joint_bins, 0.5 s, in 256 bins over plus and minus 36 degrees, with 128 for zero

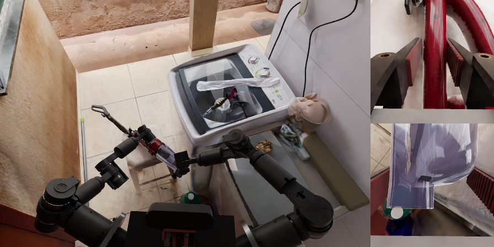R joints -7 102 -14 -55 59 58 49, 437 45 -306, 45 10 -89, 77 -54 33, 82. L joints 32 96 -73 -22 0 65 -92, 665 366 -382, 31 26 -91, 76 -65 7, 30. Camera -136 -19 1014, 57 3 -82, 5 -100 0

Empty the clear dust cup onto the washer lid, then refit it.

121 132 140 149 126 126 107 124 128 128 128 128 128 128 128 0
